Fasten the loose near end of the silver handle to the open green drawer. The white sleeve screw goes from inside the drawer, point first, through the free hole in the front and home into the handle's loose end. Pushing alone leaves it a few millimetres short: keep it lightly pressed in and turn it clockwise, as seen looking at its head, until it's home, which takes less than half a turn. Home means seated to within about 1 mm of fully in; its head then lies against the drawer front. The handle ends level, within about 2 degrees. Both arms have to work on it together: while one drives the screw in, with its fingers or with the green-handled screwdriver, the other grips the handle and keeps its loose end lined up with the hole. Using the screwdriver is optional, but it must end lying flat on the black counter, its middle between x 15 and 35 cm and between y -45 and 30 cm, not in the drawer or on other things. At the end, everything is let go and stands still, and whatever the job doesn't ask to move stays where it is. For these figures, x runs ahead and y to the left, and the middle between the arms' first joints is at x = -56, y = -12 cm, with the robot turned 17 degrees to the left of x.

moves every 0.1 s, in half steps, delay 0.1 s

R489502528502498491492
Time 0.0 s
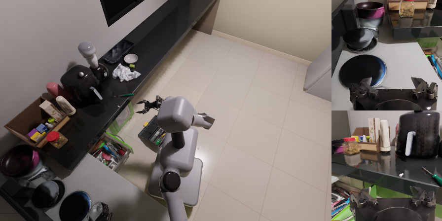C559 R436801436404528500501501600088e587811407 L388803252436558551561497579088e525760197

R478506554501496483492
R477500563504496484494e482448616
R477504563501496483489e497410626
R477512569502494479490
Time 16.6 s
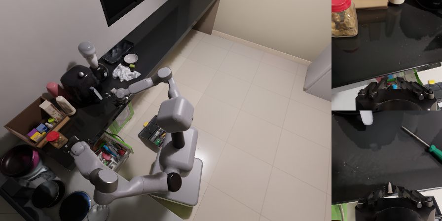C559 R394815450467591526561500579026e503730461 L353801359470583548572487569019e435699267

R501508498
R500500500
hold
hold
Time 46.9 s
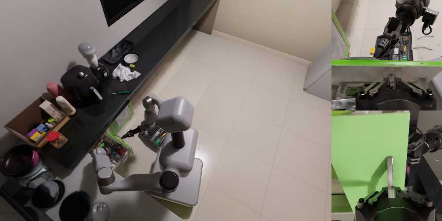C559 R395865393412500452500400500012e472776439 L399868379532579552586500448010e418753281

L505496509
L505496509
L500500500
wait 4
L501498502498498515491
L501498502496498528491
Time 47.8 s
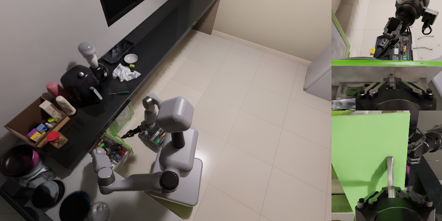C559 R395865393412500452500400500012e472776439 L399868379530580552586502448010e418752281

L502498501494498535491
L502498501494498535491
L502498501496498535491
L503496503497498534491e501486483
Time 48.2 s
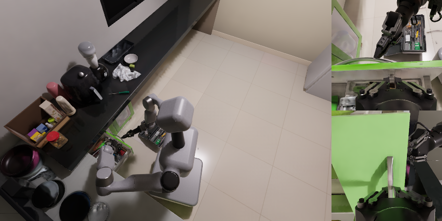C559 R395865393412500452500400500012e472776439 L399868379509587549584520450010e418744278

L506496505504498534491e501500475
L506496507510496533491
L506496507515498531491
L507496508519502530491
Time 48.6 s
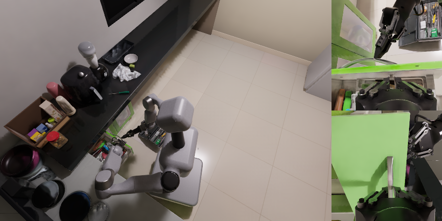C559 R395865393412500452500400500012e472776439 L398868379485584552578542453010e418743274

L506498507519502530491
L506498507519502530491
L508496506521504527491
L508498506521504527491
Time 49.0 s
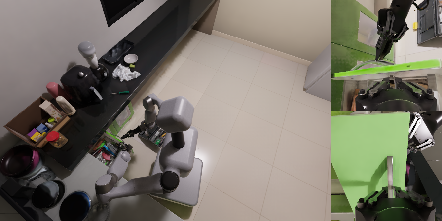C559 R395865393412500452500400500012e472776439 L398868380468571562566564460010e418749270

L506498505521504527491
L506498505521504527491
L506498505521504527491
L506498505519502530491
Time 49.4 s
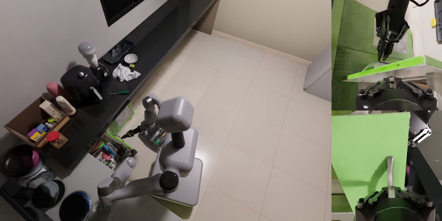C559 R395865393412500452500400500012e472776439 L398867380457554572550581470010e419759268

L505500503519502530491e503544530
L503500503519502530491e504542541
L503500503509502518491
L504502505502502506491
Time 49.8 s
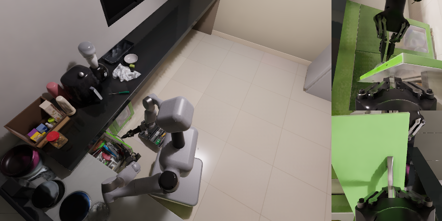C559 R395865393412500452500400500012e472776439 L398867380448534578532593481010e420767272

L504500505
L504500505
L504500505
L504500505
L504500505
L504500505
L502500501
L500500500
L502502499500502500514
L502506499500502500506e495488526
L504508499500502500508e495488533
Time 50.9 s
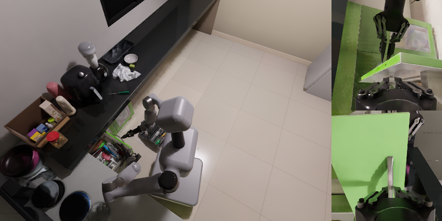C559 R395865393412500452500400500012e472776439 L398867380448533579531593482014e420768273

L504510501
L506506498
L508502498
L510500497
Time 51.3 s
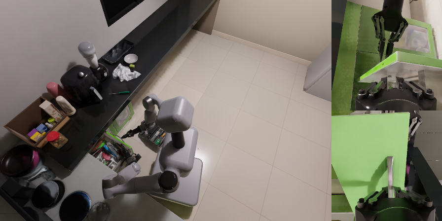C559 R395865393412500452500400500012e472776439 L398868380448533579531593482018e419767276

L510500497e498490515
R500500500500500500514 L511498495e497488518
R500500500500500500512 L511498495
R502498501500500500522 L509494489
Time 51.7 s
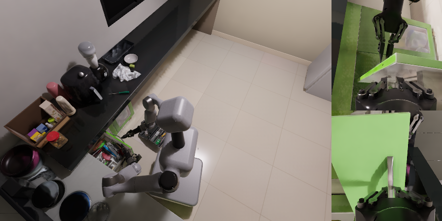C559 R395865393412500452500400500016e472776439 L400868379448533579531593482019e419765278

R504498501498500501515 L508488483
R515500508500500500514 L498480478494502493505
R525502515500500500508 L486476475490504486505
R536502523 L479464477491504482500
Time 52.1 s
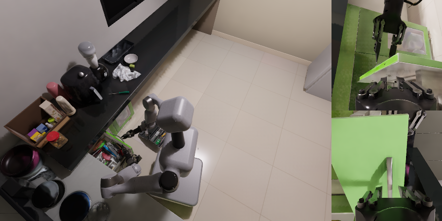C559 R397865393412500452500400500037e472776439 L401865377451537579535591479021e419760275

R538502522 L481464478491502482500
R537504518 L483464484492502486500
R525502514 L488476489493502492500
R520502511 L488482489494502493500
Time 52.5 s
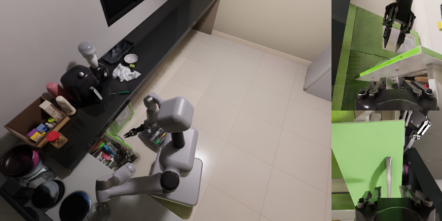C559 R403865397412499452500400500040e474776441 L399859374458547578546585473023e418746271

R518502511 L492486488495502491500
R518502511 L488482489496500493500
R517502509 L491486490496500493500
R515502510 L493486492496502493500
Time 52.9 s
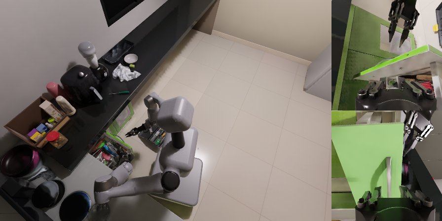C559 R406865398412500452500400500040e475776441 L398856373463552577551581470023e419739269

R515502510 L491486490494502495500
R515502508 L489488491496500495500
R510500505 L493494492
R505500503 L494498493
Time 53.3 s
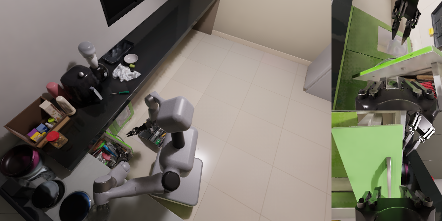C559 R408865400412500452500400500040e476775443 L397854372466555576554578468023e420734268

L496502495
L496502495
L496502495
L496500495
hold
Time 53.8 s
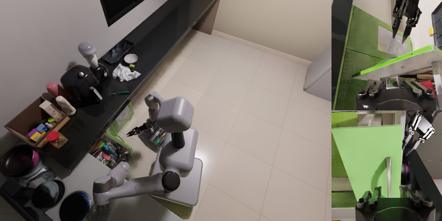C559 R409865400412500452500400500040e476775443 L397854371466556576554577468023e420734267

hold
hold
hold
hold
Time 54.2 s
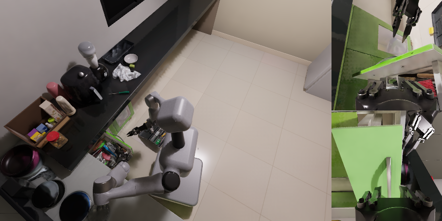C559 R409865400412500452500400500040e476775443 L396854371466556576554577468023e420734267

hold
hold
hold
hold
